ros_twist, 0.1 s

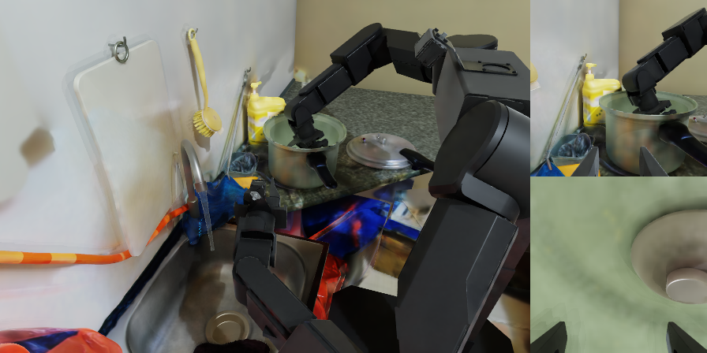R 306 -310 63, -47 -5 -88, 58 -77 -27, 61. L 359 81 219, 19 -95 25, -98 -19 1, 24. Camera 173 662 656, 25 -78 -57, -95 -31 0

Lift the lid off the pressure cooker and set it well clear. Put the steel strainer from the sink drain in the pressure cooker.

right_twist: {linear: {x: -0.045, y: 0.022, z: -0.009}, angular: {x: 0.04, y: 0.01, z: -0.08}}
right_gripper: {position: 0.059}
left_twist: {linear: {x: 0.000, y: 0.000, z: 0.000}, angular: {x: 0.00, y: 0.00, z: 0.00}}
left_gripper: {position: 0.025}
